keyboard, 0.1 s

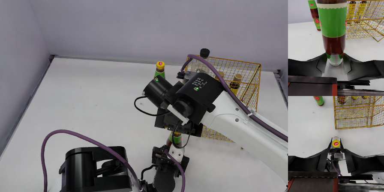R 95 551 350, 15 82 56, 97 0 -26, 59. L 98 733 363, 33 5 94, 94 1 -33, 53. Camera 777, 0 77 64, 100 0 0

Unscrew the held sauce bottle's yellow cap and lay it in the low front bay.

R> f3 w3 L> x40
